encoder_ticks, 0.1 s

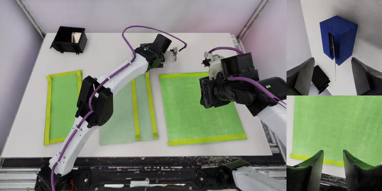R joints 15 69 63 -53 0 0, 260 -232 170, 50 14 -86, 27 -96 0, 35. L joints -39 151 138 -37 -28 57, 551 -6 77, 73 0 -68, -68 -8 -73, 63. Camera 3 8 709, 45 -1 -89, -1 -100 1
2215,2830,2764,1445,2048,2048,35,1601,3761,3615,1631,1729,2698,63

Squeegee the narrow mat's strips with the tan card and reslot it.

2215,2830,2764,1445,2048,2048,36,1602,3757,3609,1633,1729,2699,23
